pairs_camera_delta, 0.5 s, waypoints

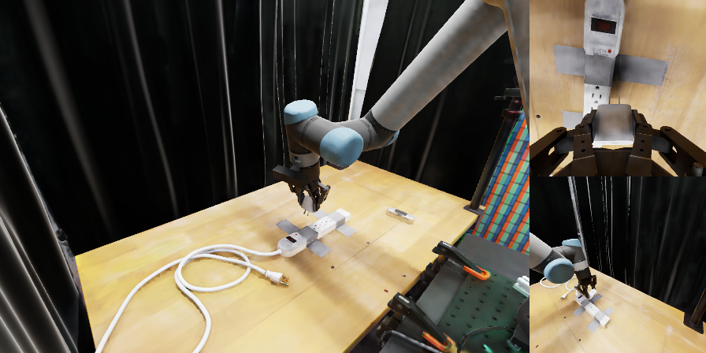R 129 77 785, 17 78 60, -74 -30 60, 39. Camera 515, 1 -90 -44

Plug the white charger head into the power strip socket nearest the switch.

position x=+16 y=+10 z=-8 rotation rx=+11.8 ry=+9.2 rz=-7.9 grip=-39
